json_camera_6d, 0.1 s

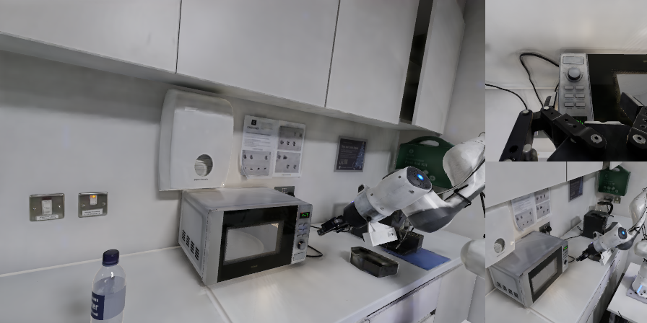R 293 245 815, -44 60 66, -85 -3 -53, 88. Camera 484, 10 -99 -10
{"arm": {"position": [0.293, 0.245, 0.815], "rotation": [0.297, 0.796, -0.528, -0.848, -0.035, -0.529], "gripper": 0.088}}

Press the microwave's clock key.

{"arm": {"position": [0.292, 0.245, 0.815], "rotation": [0.295, 0.797, -0.527, -0.849, -0.035, -0.527], "gripper": 0.087}}
